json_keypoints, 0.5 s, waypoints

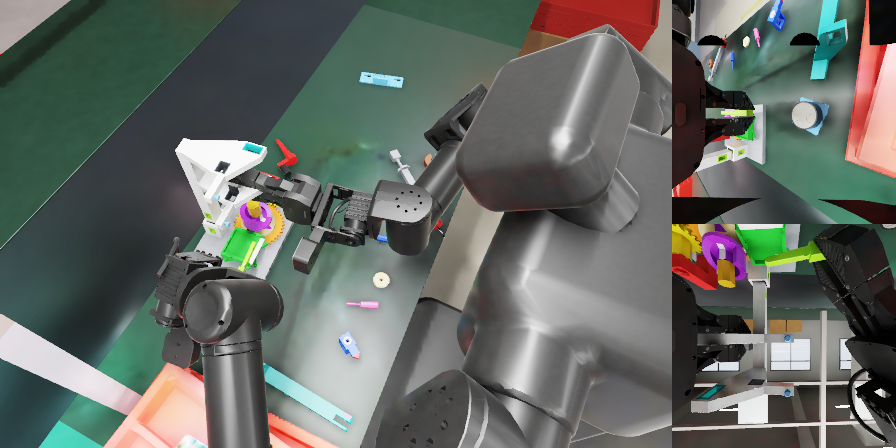R 524 -48 194, 99 14 1, -1 0 100, 14. L 439 81 81, 7 -53 -84, 99 13 0, 12. Camera 101 321 886, 25 -46 -85, -88 -47 0
{"right": {"points": [404.7, -65.2, 193.6, 523.6, -48.2, 177.3, 523.4, -48.1, 211.5]}, "left": {"points": [431.0, 145.2, 182.6, 455.2, 83.3, 81.4, 423.4, 79.0, 81.5]}}

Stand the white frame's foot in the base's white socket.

{"right": {"points": [405.4, -66.0, 187.5, 524.2, -49.2, 177.9, 524.2, -49.1, 197.9]}, "left": {"points": [430.7, 144.9, 182.6, 449.0, 82.3, 81.4, 429.2, 79.6, 81.5]}}
